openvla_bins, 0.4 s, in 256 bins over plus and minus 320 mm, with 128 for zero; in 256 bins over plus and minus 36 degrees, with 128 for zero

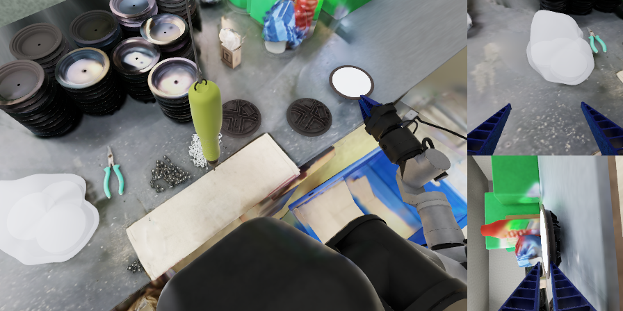R 416 -183 860, -23 -82 52, 3 53 85, 16. L -489 321 501, -21 -49 85, 97 -23 11, 103. Camera 746, 0 -41 -91

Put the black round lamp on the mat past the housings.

129 133 123 128 128 128 41 128 128 128 128 128 128 255
